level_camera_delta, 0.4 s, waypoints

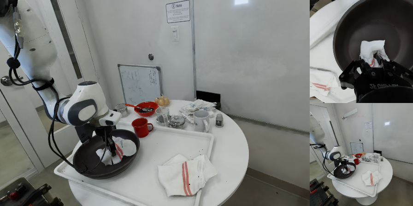R -278 527 621, 1 100 2, -55 -1 84, 51. Camera 589, -6 44 89, 99 14 0

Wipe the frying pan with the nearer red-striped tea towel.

R470510500498497501462
